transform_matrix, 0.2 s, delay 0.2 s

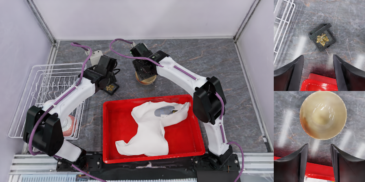R 399 -6 126, 53 11 -84, 37 -92 11, 45. L 358 198 151, 66 22 -72, 35 -93 4, 55. Camera -152 15 957, 48 3 -87, 0 -100 -3
right matrix: 0.766 0.367 0.528 0.399 0.365 -0.924 0.113 -0.006 0.530 0.106 -0.842 0.126; gripper: 0.045
left matrix: 0.660 0.354 0.663 0.358 0.280 -0.934 0.219 0.198 0.697 0.041 -0.716 0.151; gripper: 0.055

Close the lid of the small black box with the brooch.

right matrix: 0.728 0.414 0.546 0.373 0.376 -0.908 0.188 -0.063 0.573 0.068 -0.817 0.155; gripper: 0.047
left matrix: 0.614 0.595 0.518 0.391 0.478 -0.803 0.356 0.220 0.628 0.029 -0.778 0.137; gripper: 0.054
